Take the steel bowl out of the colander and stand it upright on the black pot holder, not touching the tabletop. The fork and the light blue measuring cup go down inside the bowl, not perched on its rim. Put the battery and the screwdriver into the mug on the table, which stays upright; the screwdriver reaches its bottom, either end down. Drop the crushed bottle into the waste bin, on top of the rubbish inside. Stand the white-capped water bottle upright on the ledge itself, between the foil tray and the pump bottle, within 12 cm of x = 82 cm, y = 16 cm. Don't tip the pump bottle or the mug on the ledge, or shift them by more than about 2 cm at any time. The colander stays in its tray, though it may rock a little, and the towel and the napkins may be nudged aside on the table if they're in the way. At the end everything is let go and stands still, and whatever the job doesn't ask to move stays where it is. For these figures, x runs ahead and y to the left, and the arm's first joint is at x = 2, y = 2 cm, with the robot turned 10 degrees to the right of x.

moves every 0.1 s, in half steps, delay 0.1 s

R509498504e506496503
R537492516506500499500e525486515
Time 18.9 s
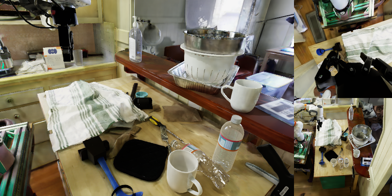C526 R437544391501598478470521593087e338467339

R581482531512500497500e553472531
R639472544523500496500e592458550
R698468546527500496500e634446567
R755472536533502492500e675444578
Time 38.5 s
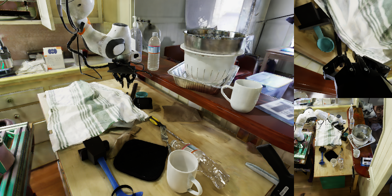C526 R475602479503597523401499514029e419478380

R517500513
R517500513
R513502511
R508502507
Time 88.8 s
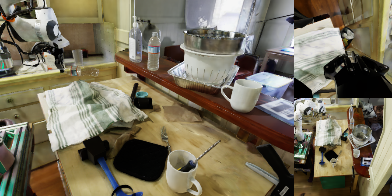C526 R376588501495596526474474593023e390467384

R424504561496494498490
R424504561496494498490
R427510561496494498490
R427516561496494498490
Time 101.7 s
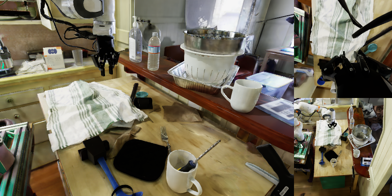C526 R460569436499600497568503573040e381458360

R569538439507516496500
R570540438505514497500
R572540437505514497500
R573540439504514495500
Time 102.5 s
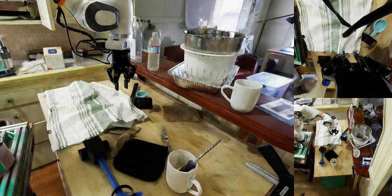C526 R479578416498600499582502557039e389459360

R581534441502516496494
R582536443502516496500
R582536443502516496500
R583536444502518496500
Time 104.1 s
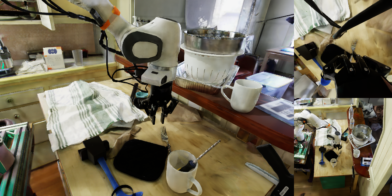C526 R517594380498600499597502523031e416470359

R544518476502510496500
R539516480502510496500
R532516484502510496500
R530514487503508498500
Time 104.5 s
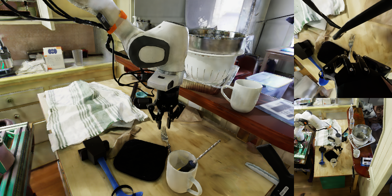C526 R522596376499600499598502519031e420472359

R525512488503508498500
R523512489503508498500
R523510489503508498500
R522510490503506498500
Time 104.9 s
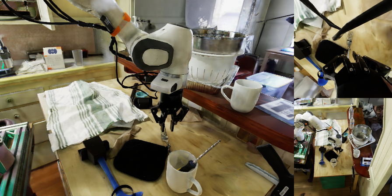C526 R524598374499600498599501517031e422474358

R518508494503506498500
R512506497503504498500
R508506502
R505504501
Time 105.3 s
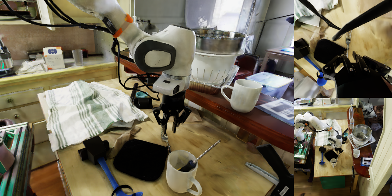C526 R526598373499600498599501515031e423474358

R505504501
R505504501
R505504501
R505504501
R505502501
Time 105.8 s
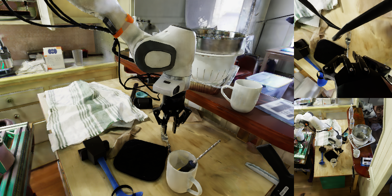C526 R526598373499600499599501514031e423475358

R505502501
hold
hold
hold
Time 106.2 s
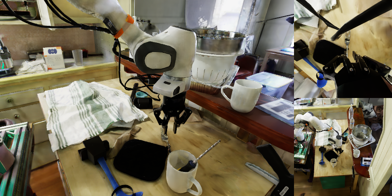C526 R527599373500600500599500513031e424475358

hold
hold
R498518501500498500492
R497538502500498500492
R497552502500498500494
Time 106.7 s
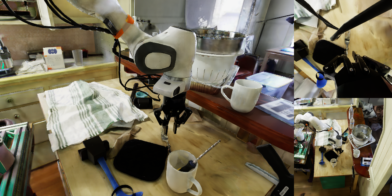C526 R527599373500600500599500513026e424475358

R495562503
R494558501
R492552502
R492544502
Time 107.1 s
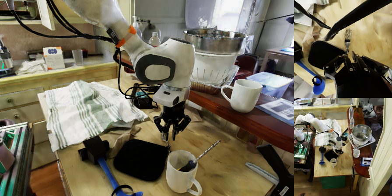C526 R527608373500600500599500513023e428478359

R492540502
R492526502
R492514502
R492504502
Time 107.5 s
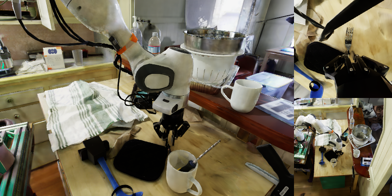C526 R527614373500600500599500513023e430481360

R493498504
R493498504
R492498502
R492498502500500500477
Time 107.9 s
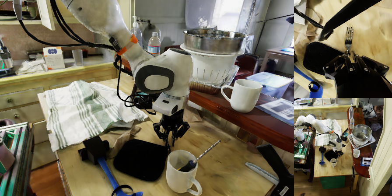C526 R527614373500600500599500514023e431481360

R494498501500500500477
R494496501500500500480
R496496500500500500489
R497496499500500500492
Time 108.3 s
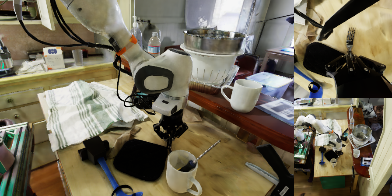C526 R527614374500600500599500514008e431481360

R497496499500500500492
R498476501500500500492
R499458503
R504424519503496494492
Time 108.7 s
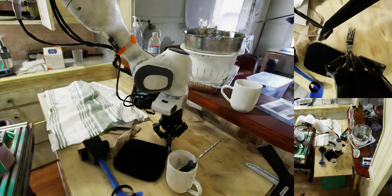C526 R527613374500600500599500514008e430480360

R502400531504494491492
R500380539506492490492
R495368540506490487492
R492366535507490489492
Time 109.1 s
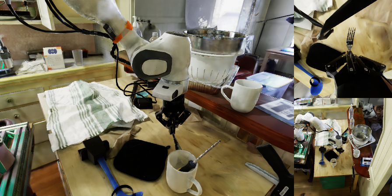C526 R530600378508600502598492517008e424475359

R489368525506488490492
R487390517505490493492
R488412512504492495492
R487448505
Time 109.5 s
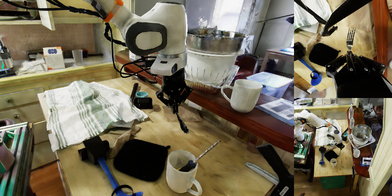C526 R531581383516598507596483521008e414468358

R488478503
R488496500
R491504501499500505492
R493504500
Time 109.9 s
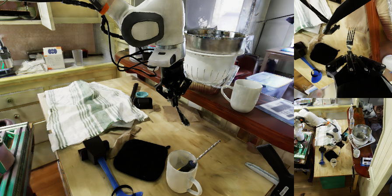C526 R530576383518598508596481522008e410466357

R496500500
hold
hold
R503496498
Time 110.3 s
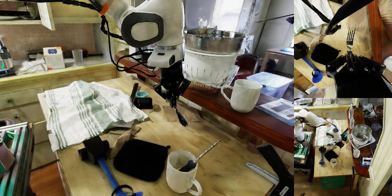C526 R529577384516598508596482523008e410466357

R505496497
R507496496
R505498497
R503500498
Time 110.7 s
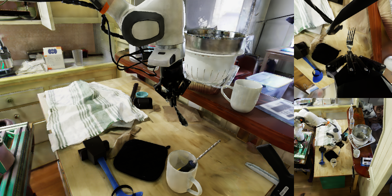C526 R529576384516598508596483523008e410466357

hold
R502504499
R502504499
R502504499
R502504499
R502504499
R502504499
R502504499
hold
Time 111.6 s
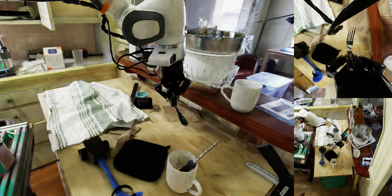C526 R529576383516598507596483523008e410466357

hold
hold
hold
hold
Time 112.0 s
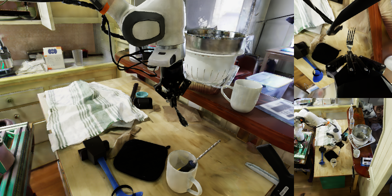C526 R529576383516599507596483522008e411466357

hold
R506476506501498497492
R507452512501498495492
R510410522504498491492
R505374529505496488492
R500348532505496488492
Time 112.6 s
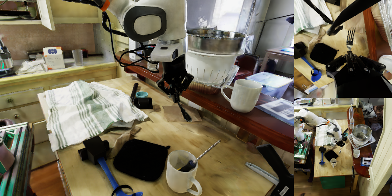C526 R532570385519598508595480523008e409466357

R494334534505496488492
R492334535506496487492
R493340536506496487492
R497346539506496487492
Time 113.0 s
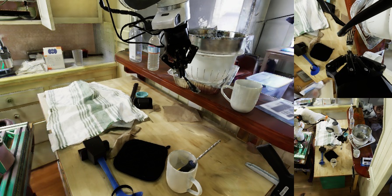C526 R534547390526596511593472524008e402463356

R500352544507496489492
R507374547506496490492
R511392551506496490492
R518414554507496492492
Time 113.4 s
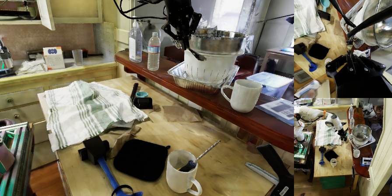C526 R536525395533593513590464525008e398461356

R524428558505496493492
R533440564505496493492
R544450572504496491492
R553464578504496491492
